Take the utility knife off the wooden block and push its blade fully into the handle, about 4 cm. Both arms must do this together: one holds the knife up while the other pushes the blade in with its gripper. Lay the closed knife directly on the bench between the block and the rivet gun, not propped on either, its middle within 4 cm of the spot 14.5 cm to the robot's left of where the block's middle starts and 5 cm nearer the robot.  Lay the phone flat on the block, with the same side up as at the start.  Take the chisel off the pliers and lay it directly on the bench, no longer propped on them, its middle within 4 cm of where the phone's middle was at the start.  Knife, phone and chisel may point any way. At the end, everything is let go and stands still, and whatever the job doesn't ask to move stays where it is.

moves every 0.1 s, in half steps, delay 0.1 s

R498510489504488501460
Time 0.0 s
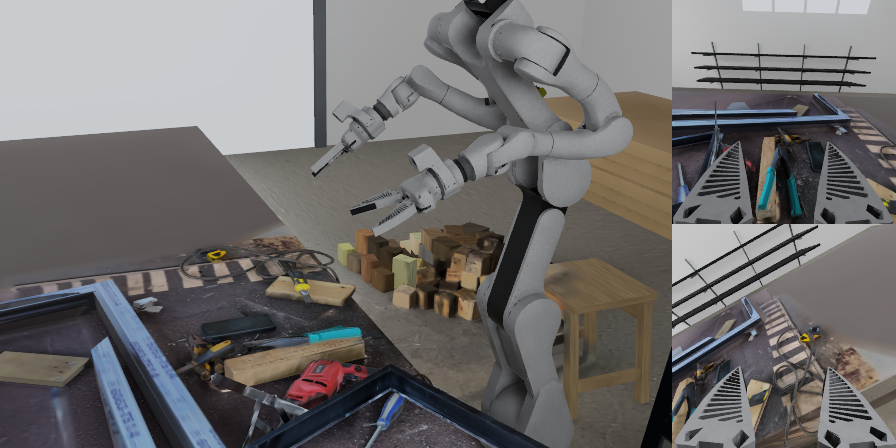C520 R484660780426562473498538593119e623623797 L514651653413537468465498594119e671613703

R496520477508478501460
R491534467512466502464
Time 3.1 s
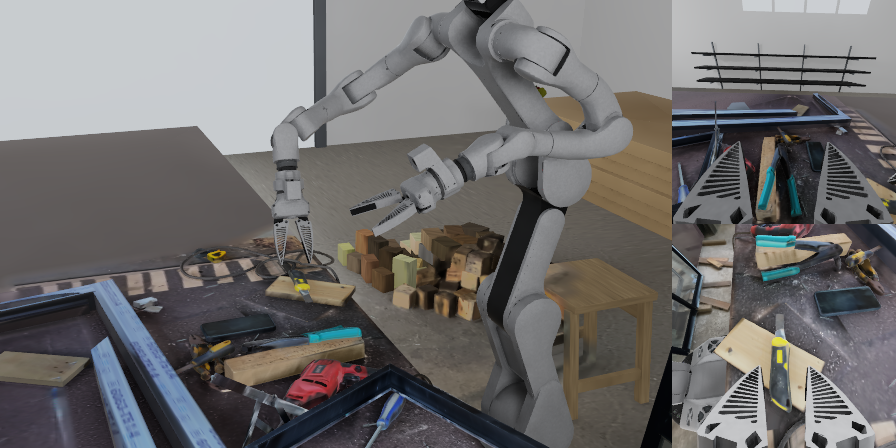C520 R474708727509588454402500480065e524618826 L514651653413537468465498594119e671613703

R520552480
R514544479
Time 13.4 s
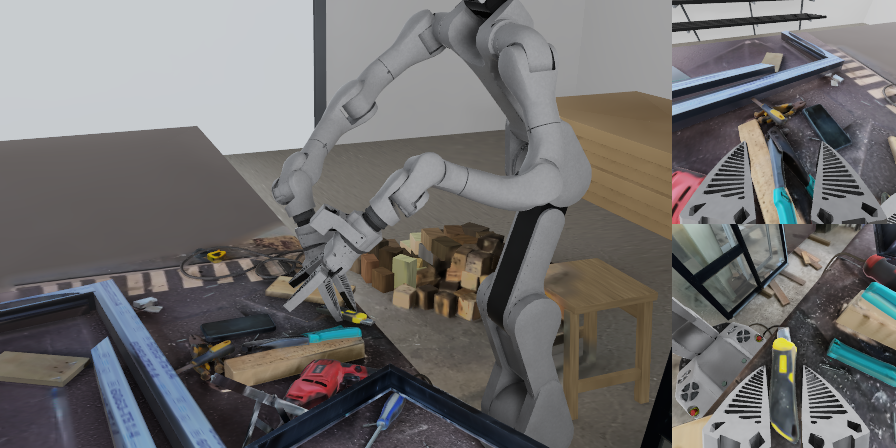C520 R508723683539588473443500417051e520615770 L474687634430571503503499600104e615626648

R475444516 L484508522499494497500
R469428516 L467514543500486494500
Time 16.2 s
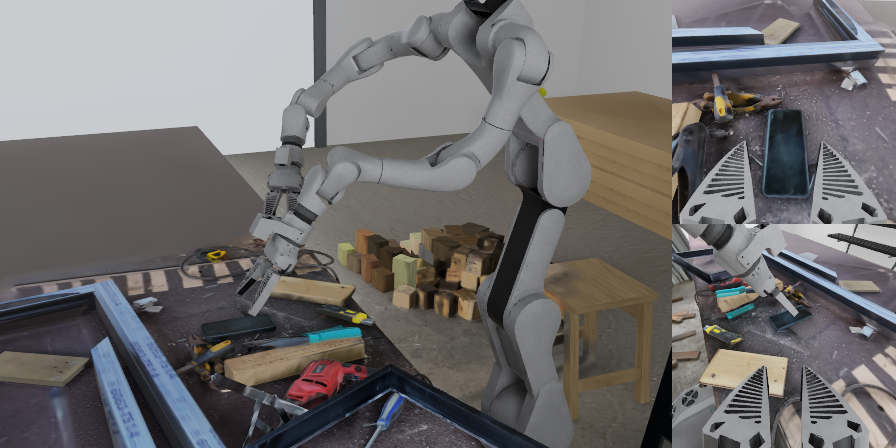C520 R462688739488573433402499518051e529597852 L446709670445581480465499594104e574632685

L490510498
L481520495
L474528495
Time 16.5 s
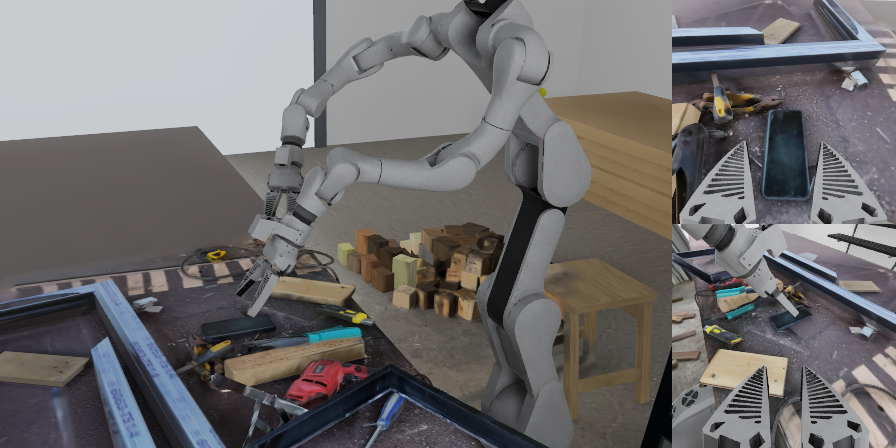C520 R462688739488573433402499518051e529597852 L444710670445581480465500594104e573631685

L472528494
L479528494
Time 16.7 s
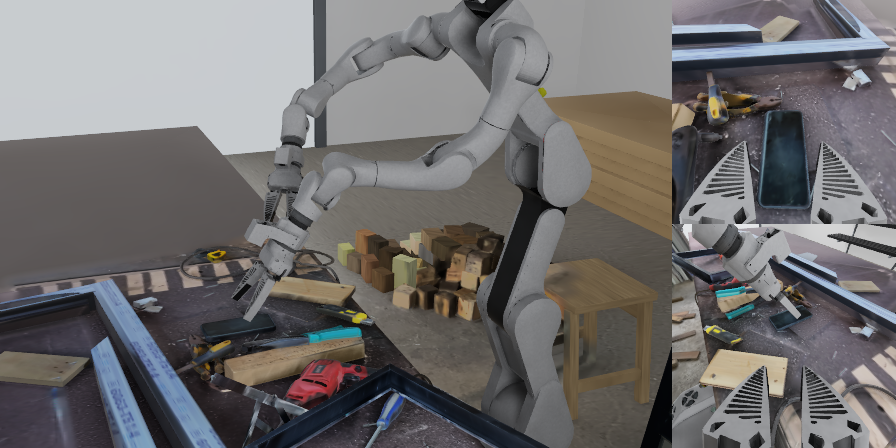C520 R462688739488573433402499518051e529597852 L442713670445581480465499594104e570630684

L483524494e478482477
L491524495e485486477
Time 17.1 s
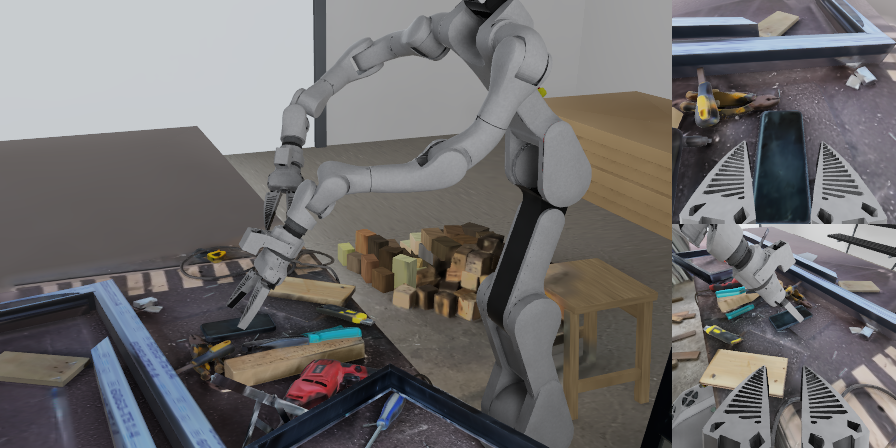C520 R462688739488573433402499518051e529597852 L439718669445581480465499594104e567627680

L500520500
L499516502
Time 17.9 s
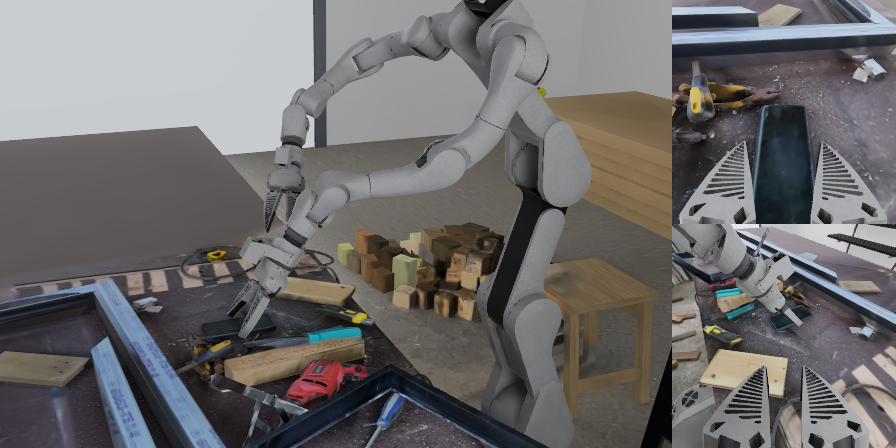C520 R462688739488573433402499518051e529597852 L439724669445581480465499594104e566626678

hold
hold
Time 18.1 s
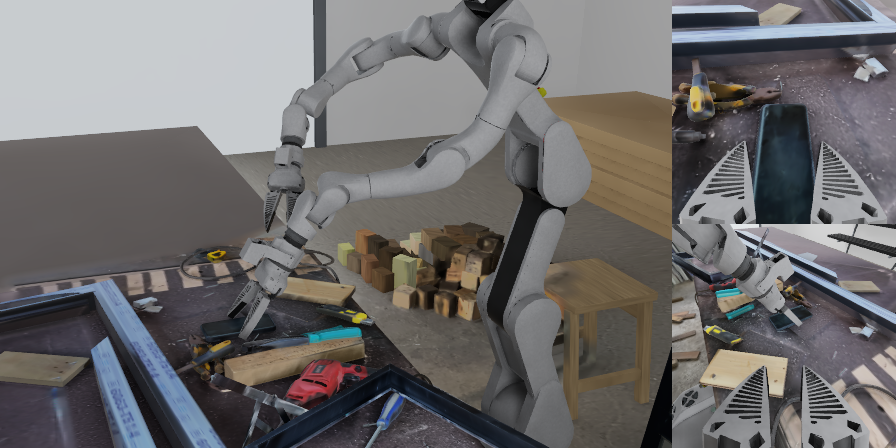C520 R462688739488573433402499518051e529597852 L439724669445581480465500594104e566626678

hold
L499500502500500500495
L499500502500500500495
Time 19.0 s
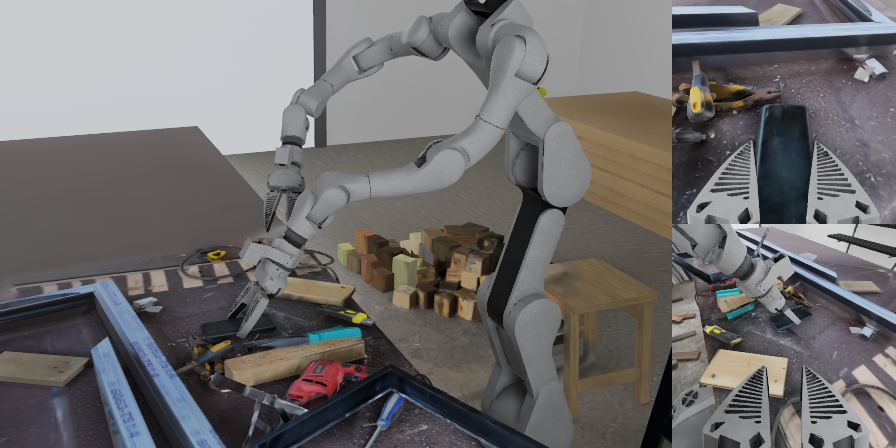C520 R462688739488573433402499518051e529597852 L439724669445581480465500594086e565626678

L502500501501500498495
L502500501500498500495
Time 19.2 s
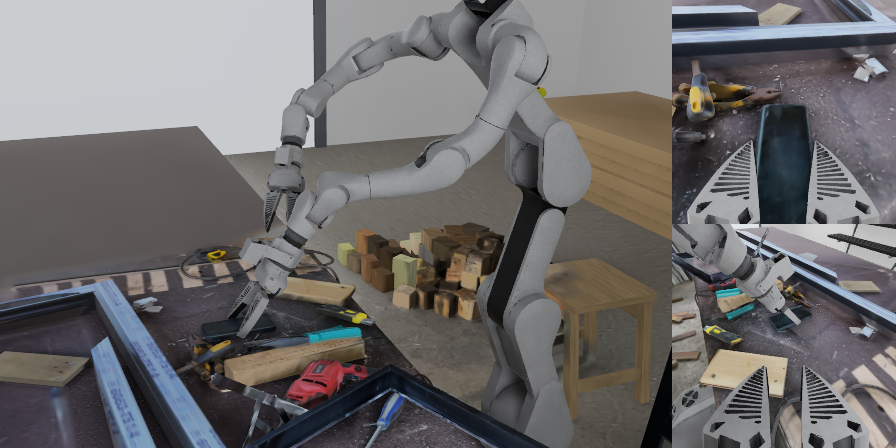C520 R462688739488573433402499518051e529597852 L439724669445581480465500594086e565625678

L498490499500498500495
L496478501500500500505
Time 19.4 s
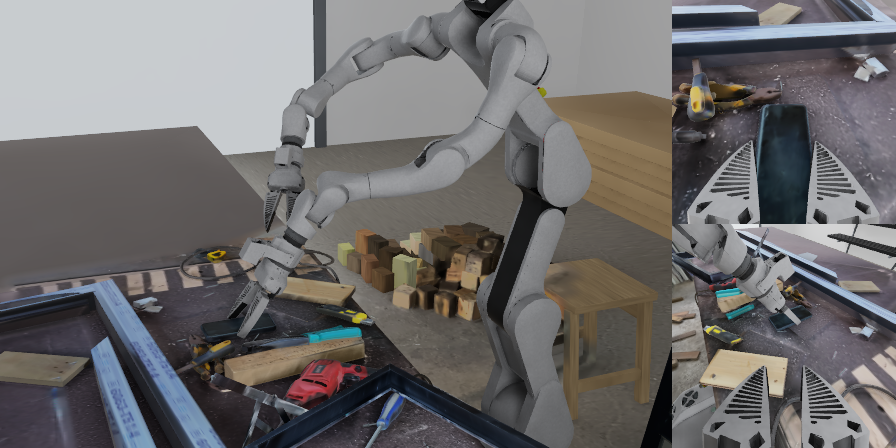C520 R462688739488573433402499518051e529597852 L439724669445581479464500593086e565625678

L499454502
L504436501
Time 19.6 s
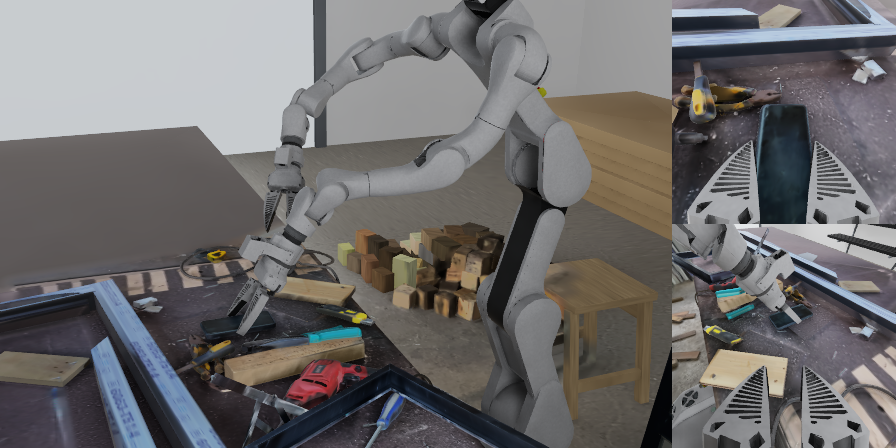C520 R462688739488573433402499518051e529597852 L439721669445581479465500594086e566626678

L528448529500510500500
L548464556500520500500
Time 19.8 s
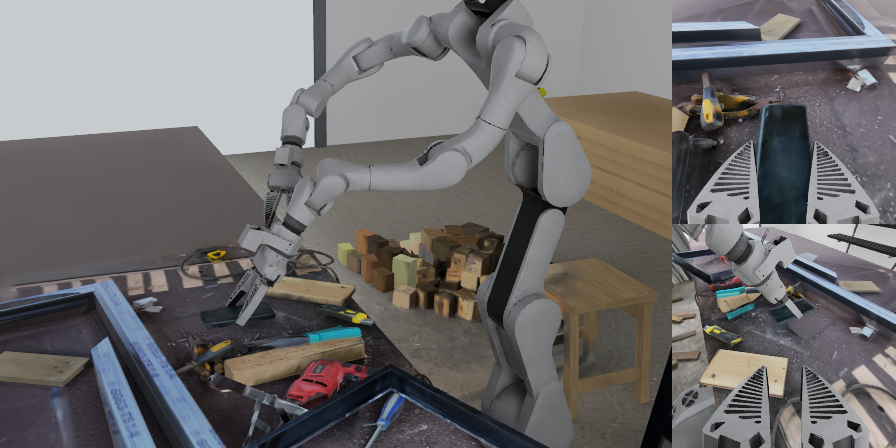C520 R462688739488573433402499518051e529597852 L439714670445581480466500594086e568627679

L570490572501528498500
L578504573501530498500e574530478
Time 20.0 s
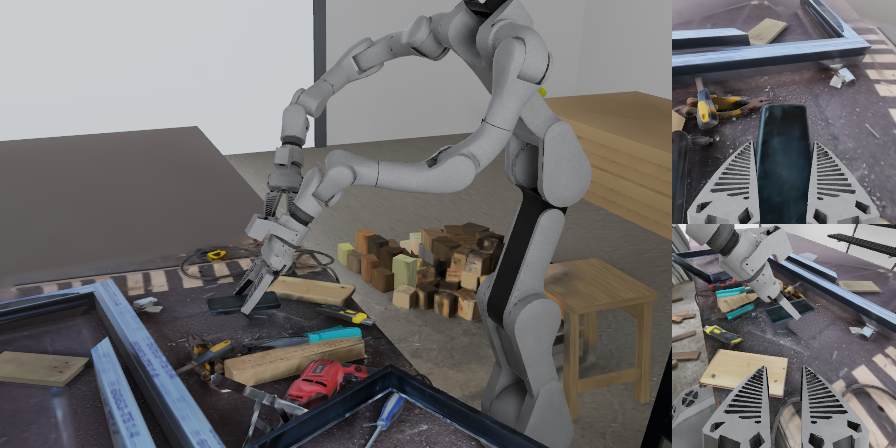C520 R462688739488573433402499518051e529597852 L444710677443581485474499596086e573631679

L580510574499530497500
L580508567498530499500
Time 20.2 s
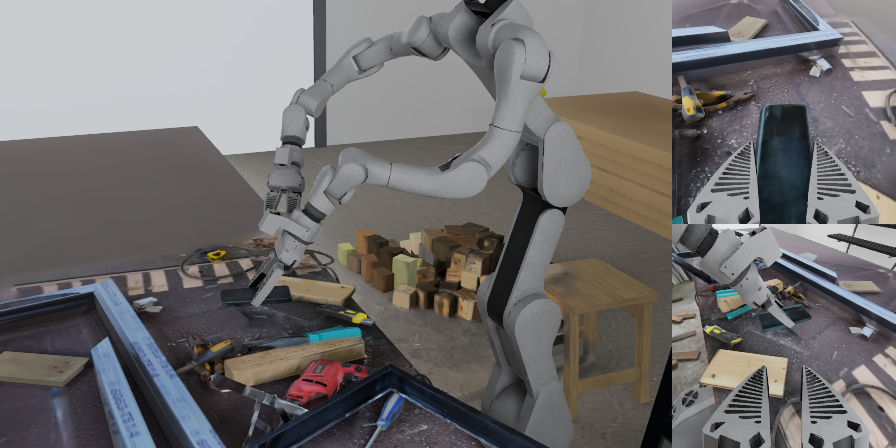C520 R462688739488573433402499518051e529597852 L451710685442581492484499599086e580633677

L579506571498530499500
L579508571499530497500
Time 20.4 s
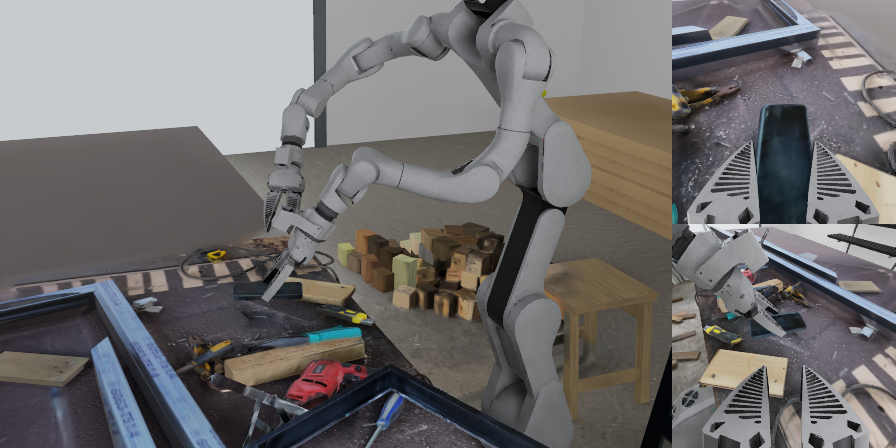C520 R462688739488573433402499518051e529597852 L456710691441580496492499600086e585635675

L577506575499532497500
L576504572498532499500
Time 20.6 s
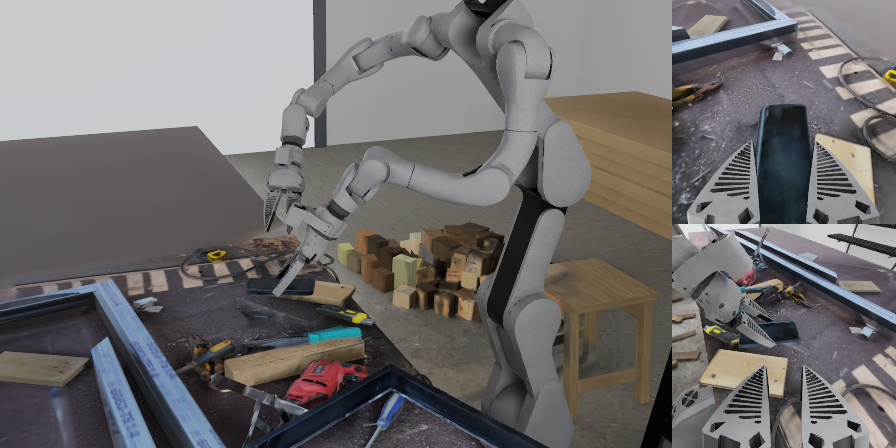C520 R462688739488573433402499518051e529597852 L465710701441581504506499600086e591636672

L576506572498530499500
L575506570499530497500
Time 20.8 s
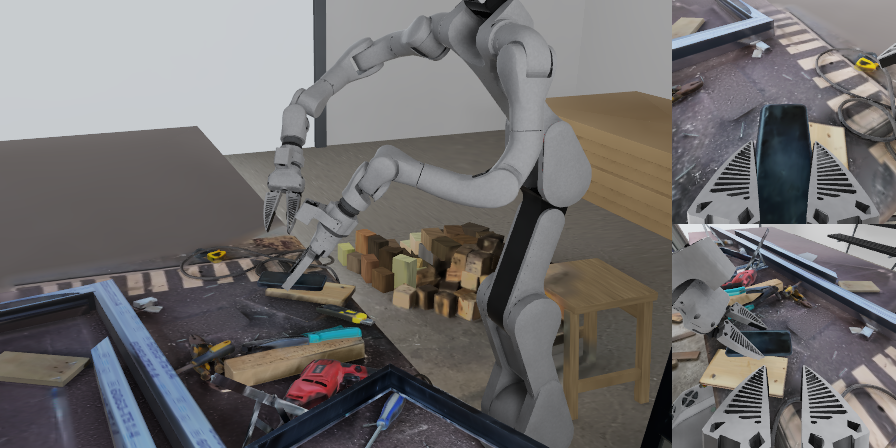C520 R462688739488573433402499518051e529597852 L472710709442581511517500598086e596636669

L561514556501524498500e520488463
L546522538498518499500e513488464
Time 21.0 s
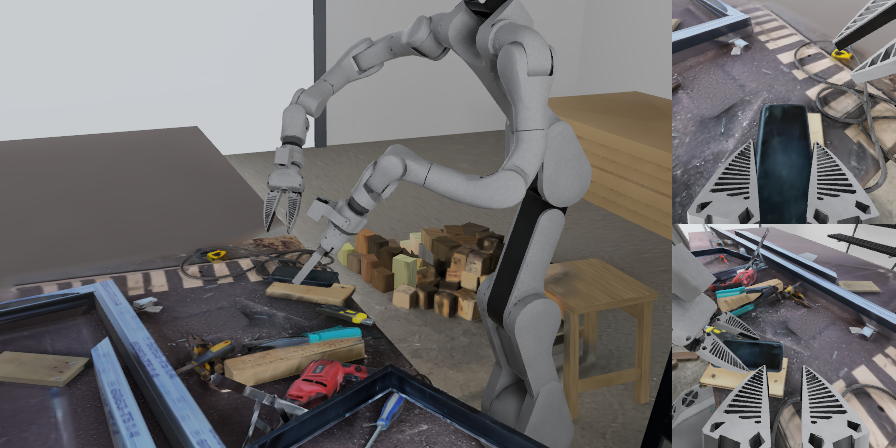C520 R462688739488573433402499518051e529597852 L479711717444581517527499596086e598635666

L522526510497508501500
L503522499
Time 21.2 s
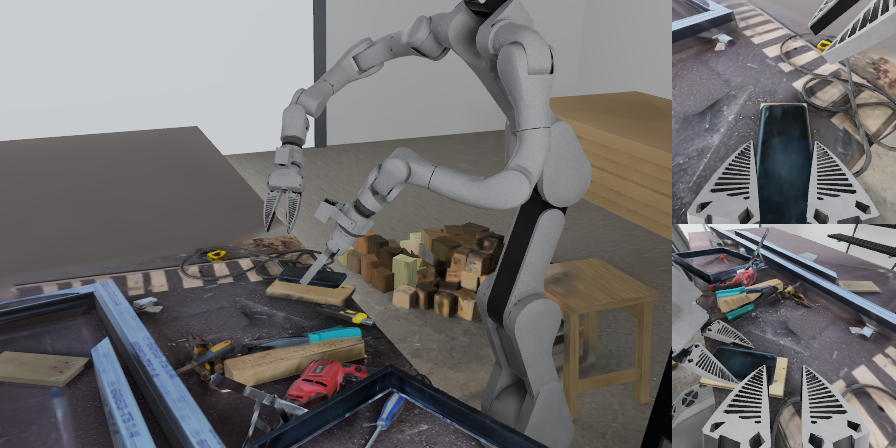C520 R462688739488573433402499518051e529597852 L483714721445581520532499595086e599634663

L499522496
L501522496
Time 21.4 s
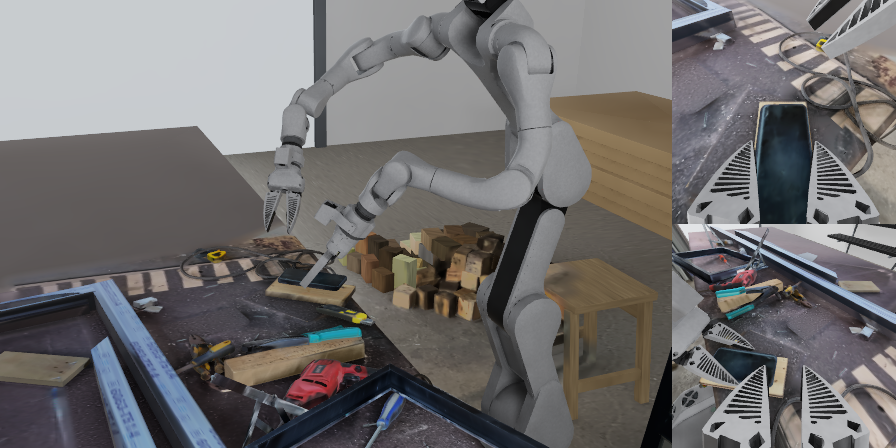C520 R462688739488573433402499518051e529597852 L483716721445581520533499594086e600634663

L499518496
L501516496
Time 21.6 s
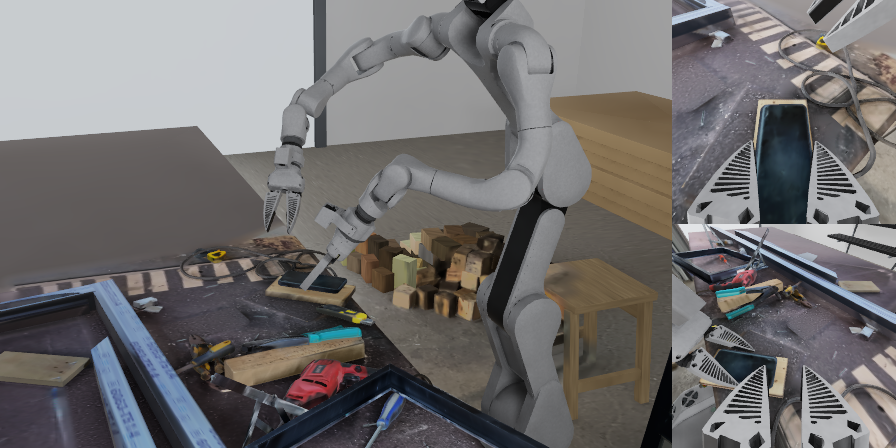C520 R462688739488573433402499518051e529597852 L483717721445581520533499594086e600634663

L499512496
L499510496e493494489
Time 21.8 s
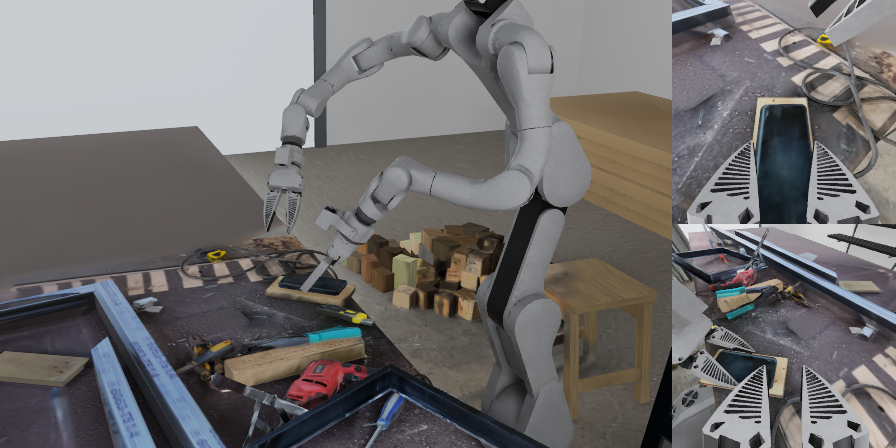C520 R462688739488573433402499518051e529597852 L483719721445581520533499594086e600634663

L499506496e493494489
L495500490
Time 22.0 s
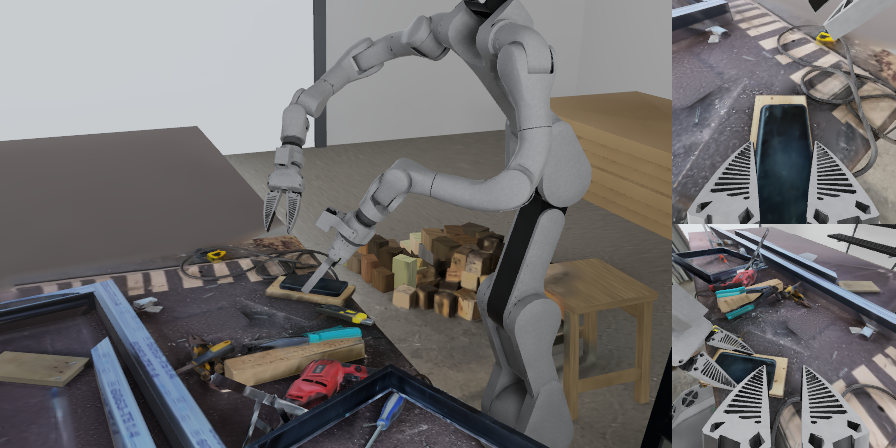C520 R462688739488573433402499518051e529597852 L484720722445581520533499594086e599634662

L496500492
L498500495
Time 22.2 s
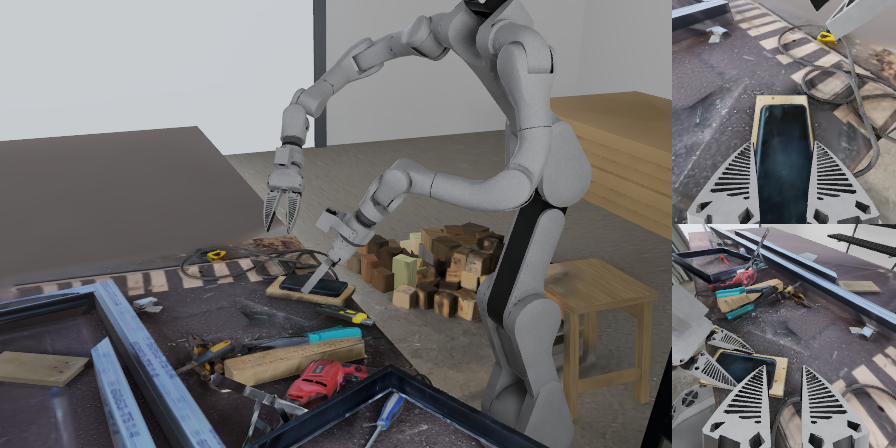C520 R462688739488573433402499518051e529597852 L484720721445581520533499594086e599633661

L498500495
L499500496
hold
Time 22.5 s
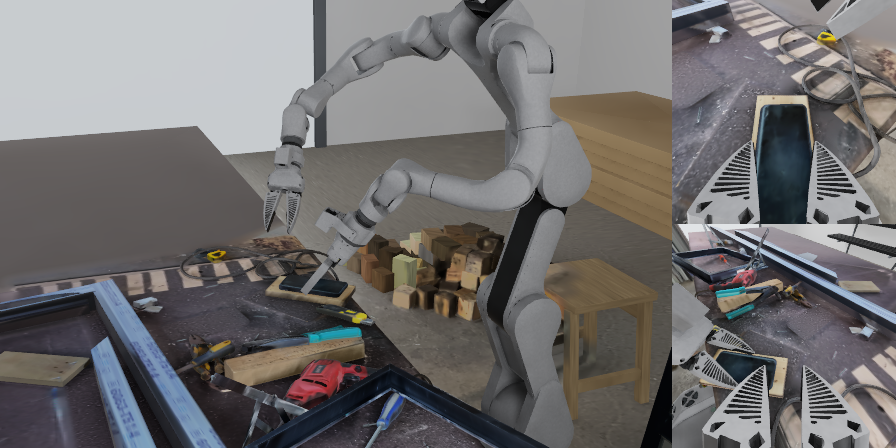C520 R462688739488573433402499518051e529597852 L484720721445581520533499594086e599633661

hold
hold
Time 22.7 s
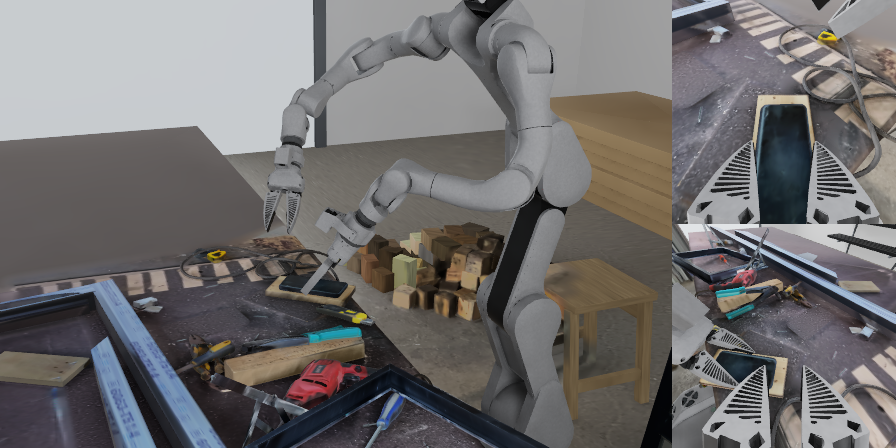C520 R462688739488573433402499518051e529597852 L484720721445581520533499594086e599633661

hold
L499500502500500500517
L499500502500500500517
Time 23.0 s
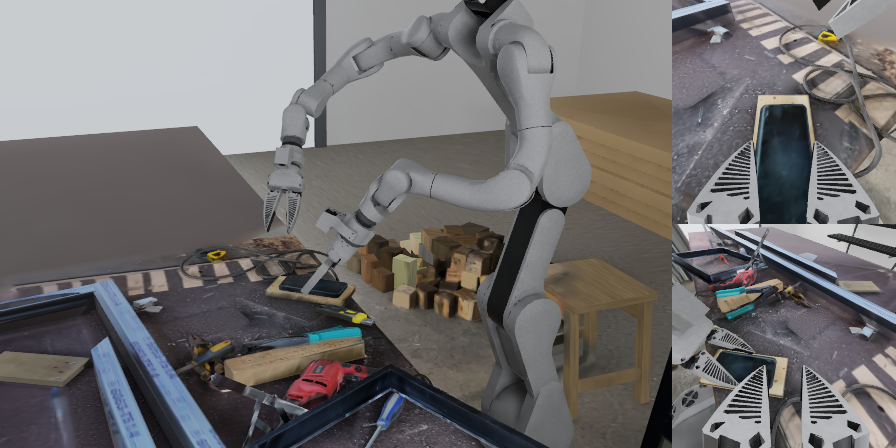C520 R462688739488573433402499518051e529597852 L483720721445581520533499594088e599633661

L499500502500500500512
hold
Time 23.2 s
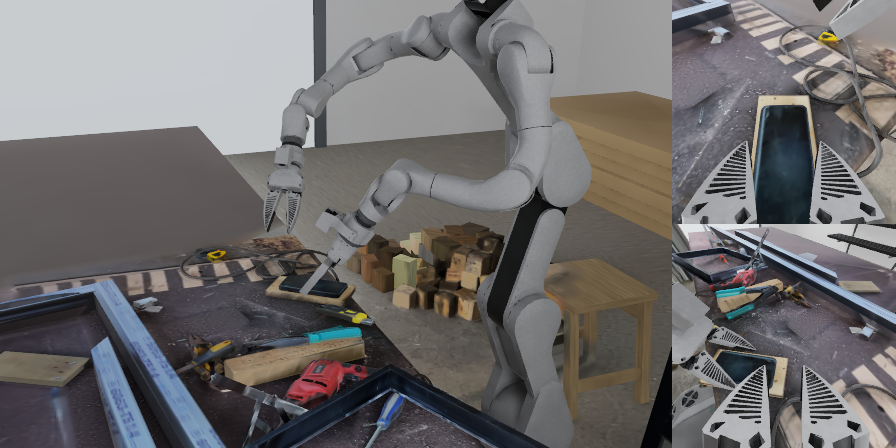C520 R462688739488573433402499518051e529597852 L483720720445581519533500595100e599633661

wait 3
L511484498
L522468493
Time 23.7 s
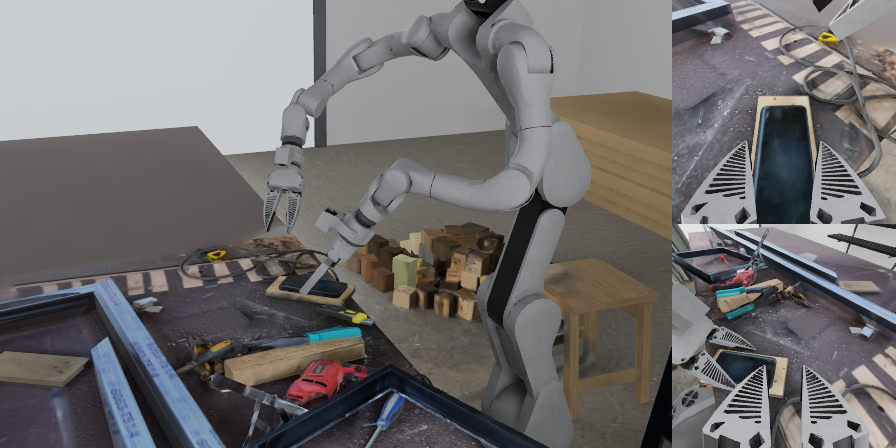C520 R462688739488573433402499518051e529597852 L483719721444581519533500595100e599633661

L535448485
L544440480
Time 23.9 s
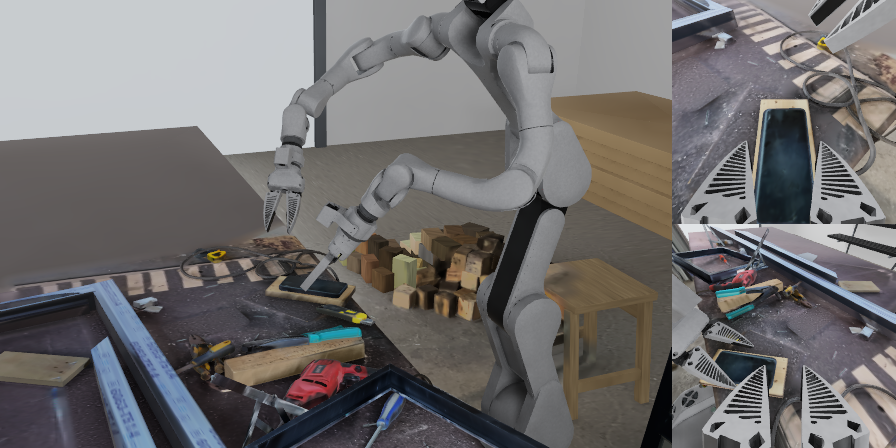C520 R462688739488573433402499518051e529597852 L485714719444581519532500595100e601633660

L518448449500486500500
L491462420500474500500
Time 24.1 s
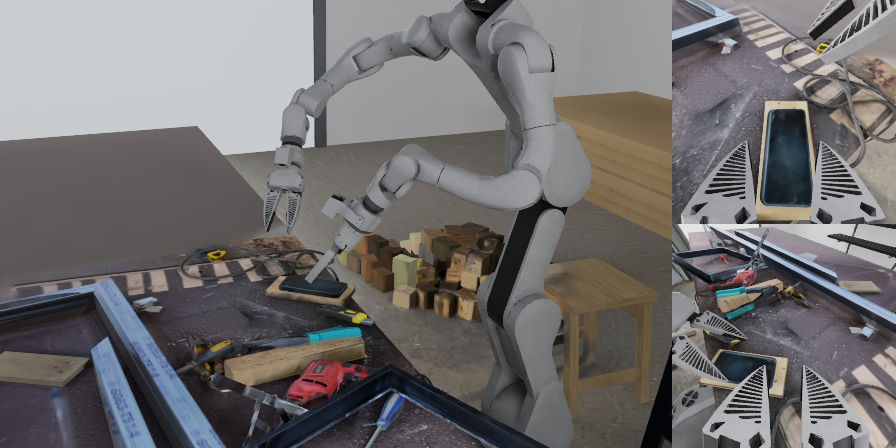C520 R462688739488573433402499518051e529597852 L487708716443580518530500595100e605633660

L467476409501466498500e500510519
L452486408503464499500e482508521
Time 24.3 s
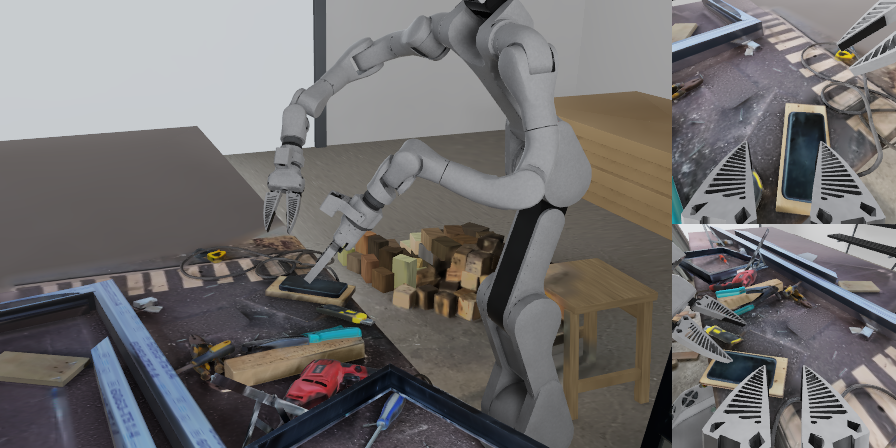C520 R462688739488573433402499518051e529597852 L485705706442580512520500598100e606634661

L441490398500464500500
L441488400500464500500
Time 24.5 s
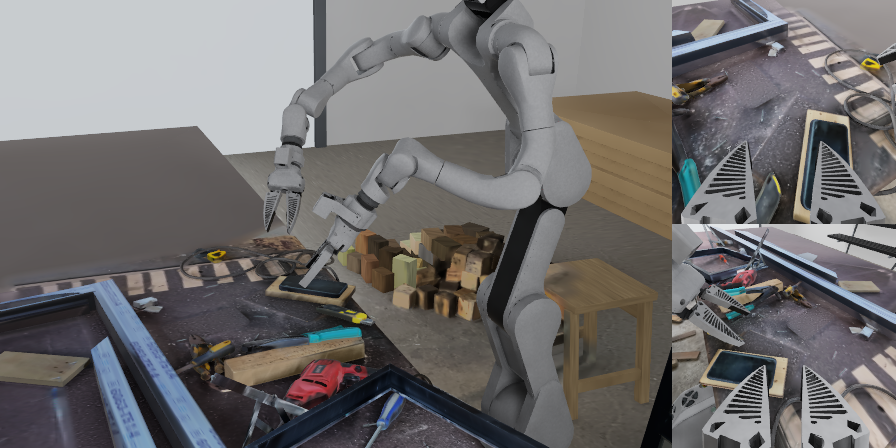C520 R462688739488573433402499518051e529597852 L479703695441580504507500600100e604635663

L440486402502464501500
L439486399501462503500
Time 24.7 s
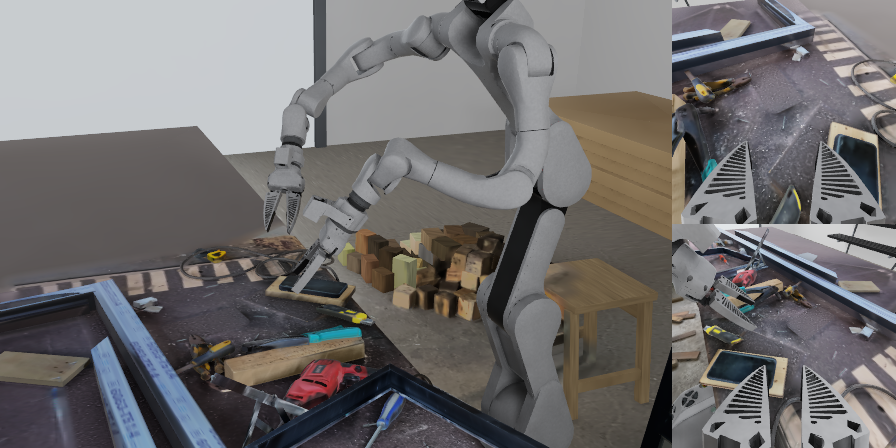C520 R462688739488573433402499518051e529597852 L474702685441580496494501600100e601636666

L437486397501462503500
L436486400501464503500e438488505
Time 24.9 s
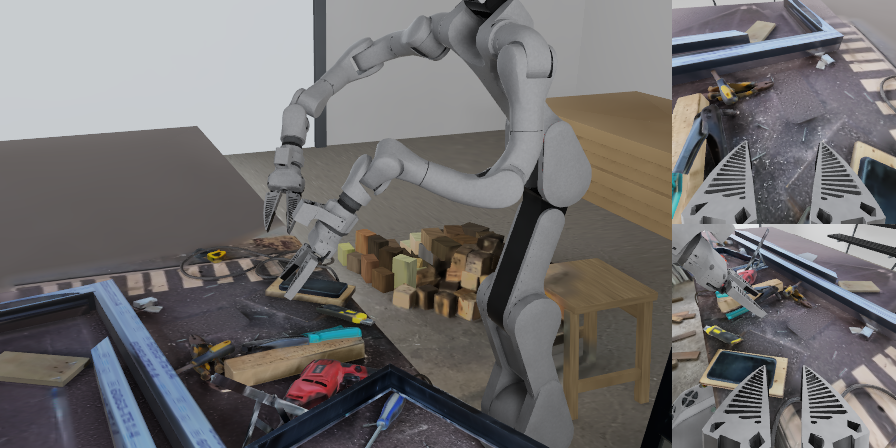C520 R462688739488573433402499518051e529597852 L468701673441580488480501598100e596636669

L432484399501464503500e430482498
L432482393499462502500
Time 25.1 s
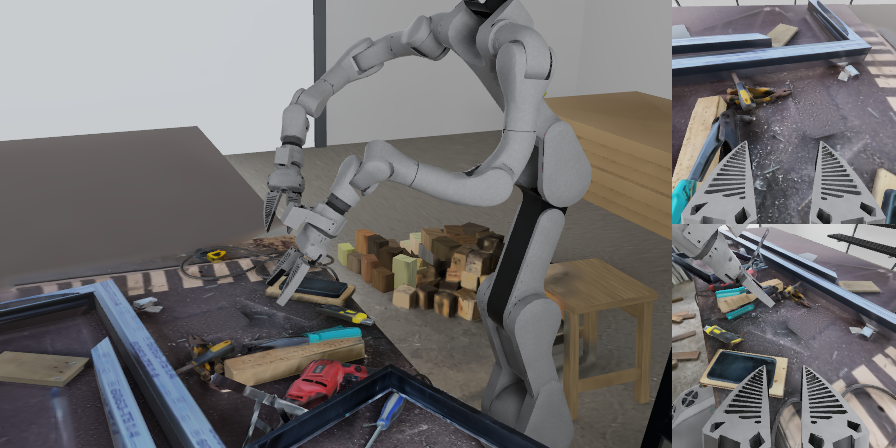C520 R462688739488573433402499518051e529597852 L462700663443580480468500595100e590635670

L433482397501462503500
L432484401501464503500
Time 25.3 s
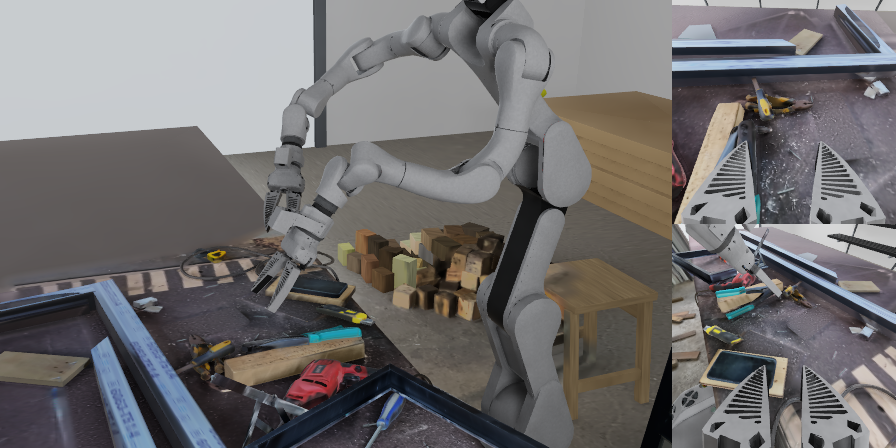C520 R462688739488573433402499518051e529597852 L456699652446580473455501589100e583633670

L436506417501474503500
L440528436499484502500
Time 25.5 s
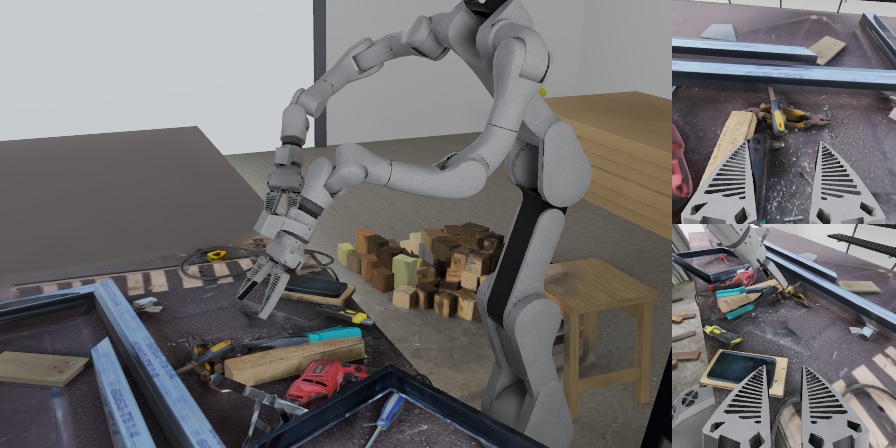C520 R462688739488573433402499518051e529597852 L450699642449580467445500584100e575629670

L462532459499492502500
L477524477
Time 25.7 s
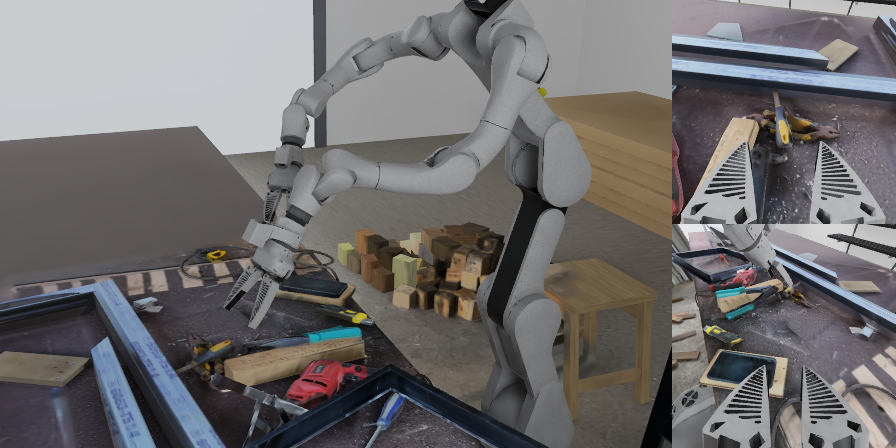C520 R462688739488573433402499518051e529597852 L446702638451579465442500581100e571626669

L490512488
L496504492
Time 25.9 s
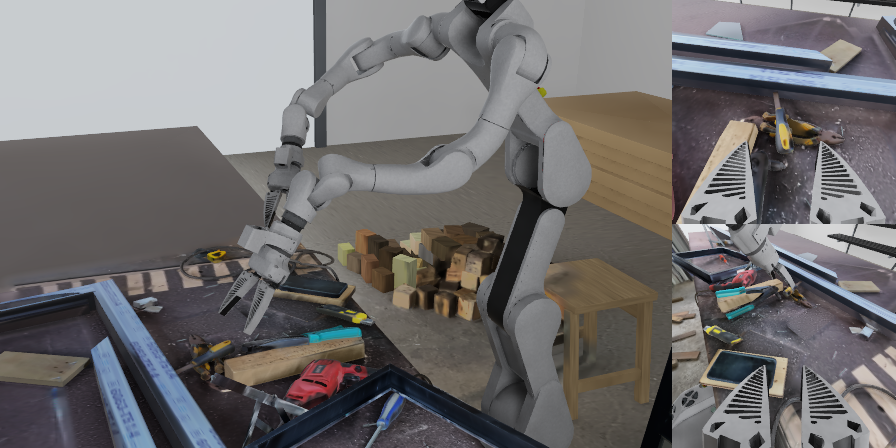C520 R462688739488573433402499518051e529597852 L443705635450579464441499581100e568624668

L499498496
hold
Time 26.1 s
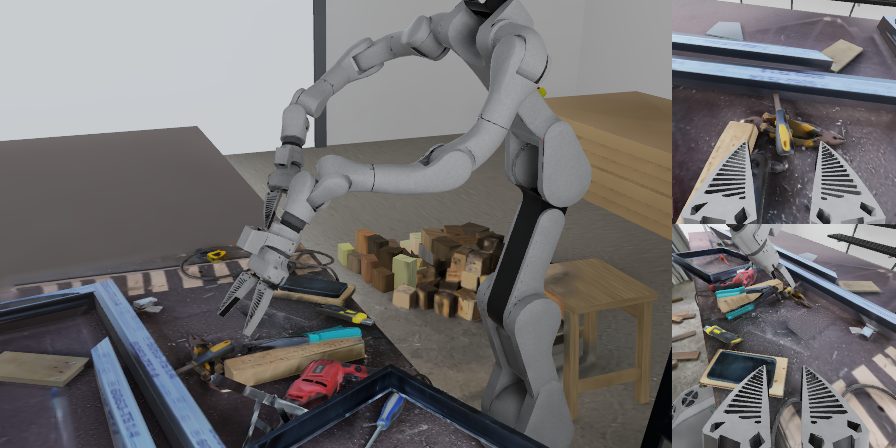C520 R462688739488573433402499518051e529597852 L443705635450579464441499581100e568624667

hold
L495510492500500500495
L490520488500500500495
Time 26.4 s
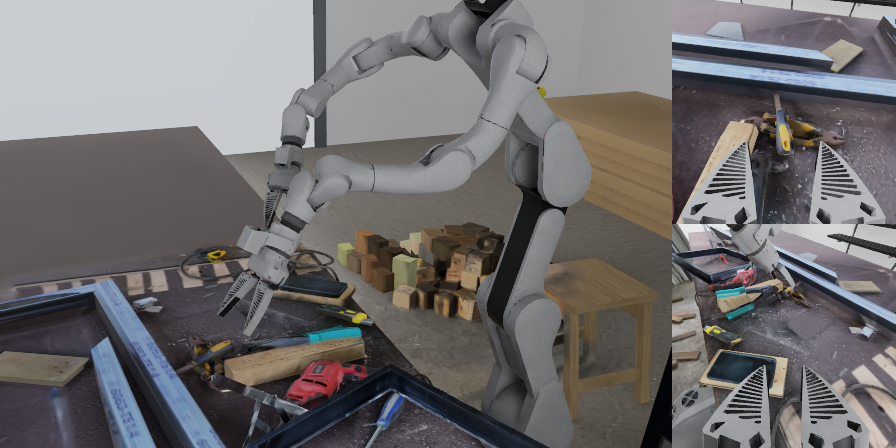C520 R462688739488573433402499518051e529597852 L443705635450579464441499581100e568624667

L485526484500498500490
L482526485500498500490
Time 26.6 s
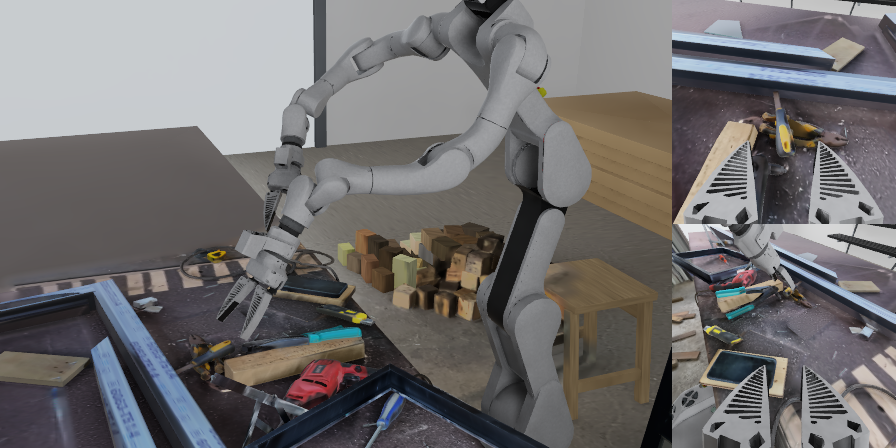C520 R462688739488573433402499518051e529597852 L441708634450579464441499580094e566622666

L483522488500500500490
L484518490500500500490
